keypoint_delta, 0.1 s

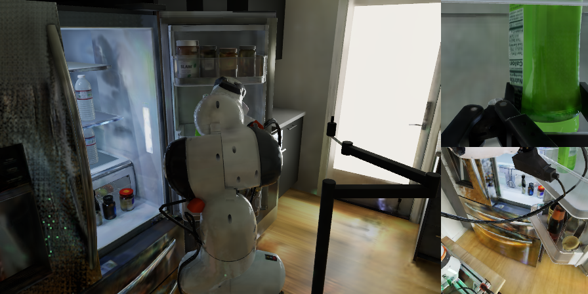R -58 302 1208, -45 5 89, -89 -2 -45, 59. Camera 789, 0 34 94, 100 0 0

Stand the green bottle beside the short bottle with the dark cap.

R515497446466448480537451516
